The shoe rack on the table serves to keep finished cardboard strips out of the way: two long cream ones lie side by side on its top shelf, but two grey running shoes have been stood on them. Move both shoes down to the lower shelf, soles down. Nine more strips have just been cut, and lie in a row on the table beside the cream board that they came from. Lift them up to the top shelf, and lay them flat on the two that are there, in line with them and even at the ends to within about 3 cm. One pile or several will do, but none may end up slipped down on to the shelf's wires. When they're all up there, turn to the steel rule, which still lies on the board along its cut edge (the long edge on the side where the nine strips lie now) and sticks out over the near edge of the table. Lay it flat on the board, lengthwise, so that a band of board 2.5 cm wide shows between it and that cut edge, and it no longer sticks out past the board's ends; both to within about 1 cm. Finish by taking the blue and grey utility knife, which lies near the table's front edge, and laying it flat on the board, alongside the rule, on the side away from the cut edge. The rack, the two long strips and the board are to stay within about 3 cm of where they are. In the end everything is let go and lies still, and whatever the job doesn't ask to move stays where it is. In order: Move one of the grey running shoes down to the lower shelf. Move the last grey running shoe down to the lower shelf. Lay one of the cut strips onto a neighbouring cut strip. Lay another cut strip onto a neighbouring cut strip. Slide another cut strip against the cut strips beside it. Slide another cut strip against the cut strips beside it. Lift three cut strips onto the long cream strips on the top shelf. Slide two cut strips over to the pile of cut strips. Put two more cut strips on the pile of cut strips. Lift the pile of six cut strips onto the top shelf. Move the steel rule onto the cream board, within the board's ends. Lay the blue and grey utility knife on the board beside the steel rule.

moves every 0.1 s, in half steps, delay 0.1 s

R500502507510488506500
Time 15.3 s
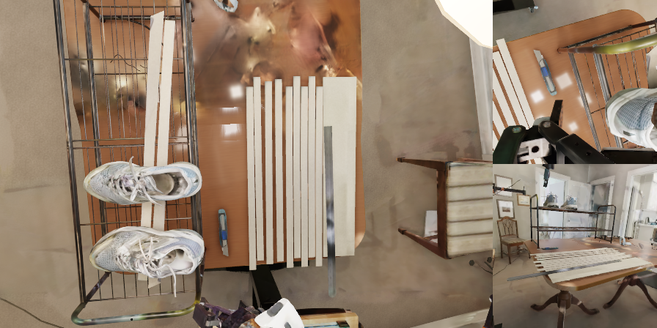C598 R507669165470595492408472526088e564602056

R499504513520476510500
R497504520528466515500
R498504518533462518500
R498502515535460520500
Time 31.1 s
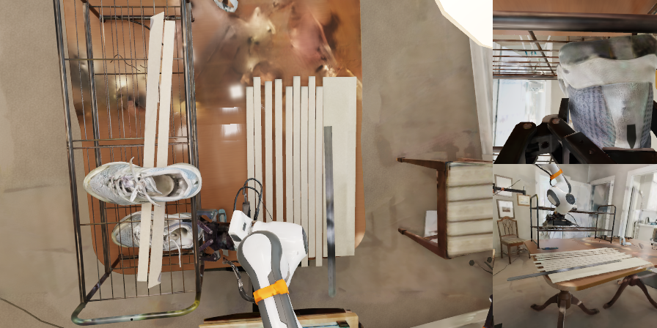C598 R480727186411544494506499400082e553616104

R524508499
R556508497
R585508499
R579506495
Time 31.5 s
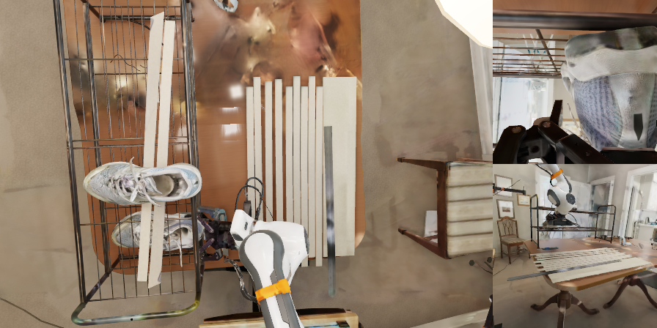C598 R482727187410544495505500400088e554616104

R585498489
R587492486
R591488483
R585466499
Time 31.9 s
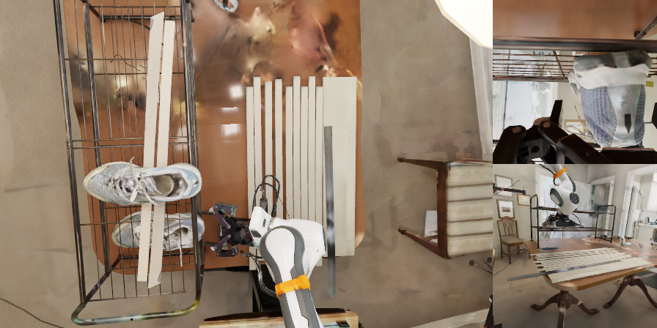C598 R494728190410544497503500400088e557616104

R578448515
R547422541499496497500
R519402564497498493500
R498390579497498493500
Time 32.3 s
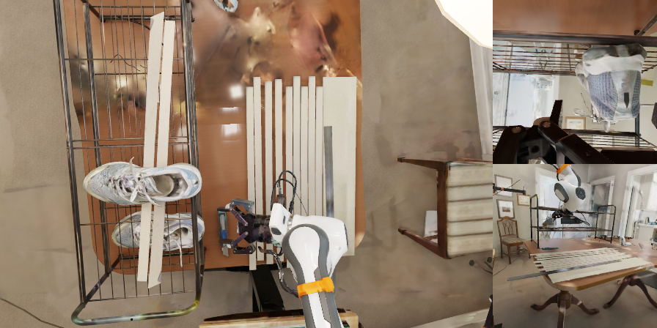C598 R504720195410544498503502400088e561615103

R487388584494498494500
R484390586494496494500
R484398589493496493500
R484404594493496493500
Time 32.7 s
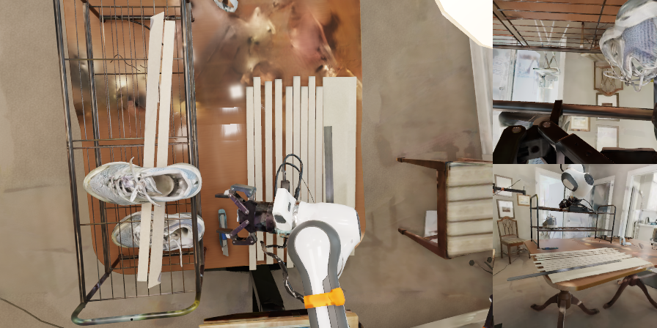C598 R502701208411545499503503400088e561615103

R483410598493498493500
R486414602494498491500
R486414605494496491500
R494446577493496493500
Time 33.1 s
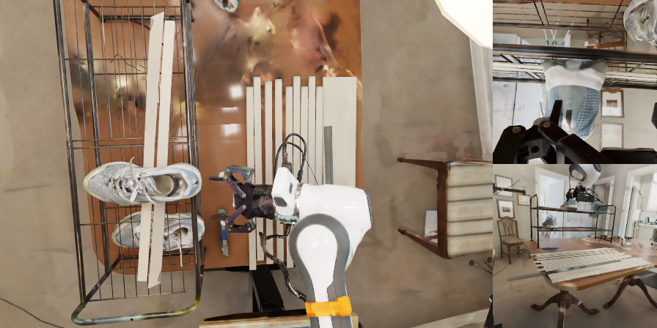C598 R498683222411546499503503400088e560618107

R500480549493496493500
R506510525493498496500
R507520511493498496500
R508518505493498496500
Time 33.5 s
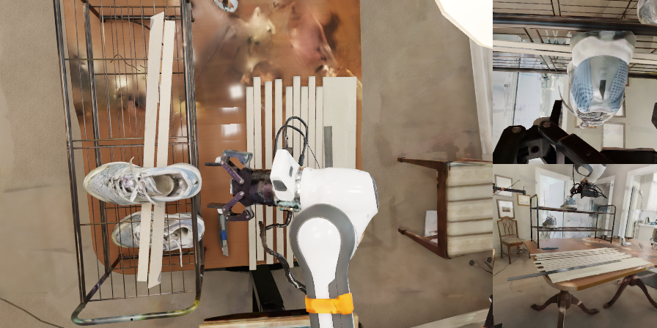C598 R497677229412547498504502400088e560623113

R508510503493498496500
R506506501
R503504502
hold
